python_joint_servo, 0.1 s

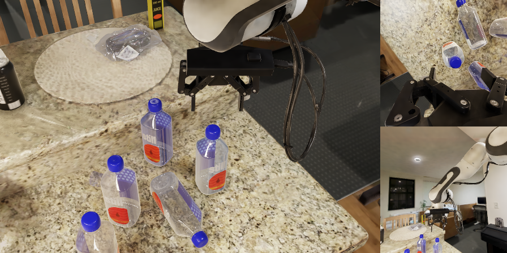R joints 18 0 -11 -130 0 131 39, 517 65 238, 0 -1 -100, 51 86 0, 87. Camera 23 421 741, 64 -38 -67, -51 -86 0
arm.servo_j([0.309, 0.004, -0.184, -2.272, 0.002, 2.292, 0.675])
arm.gripper.move(0.087)

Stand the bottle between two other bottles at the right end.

arm.servo_j([0.311, 0.029, -0.183, -2.251, 0.025, 2.295, 0.658])
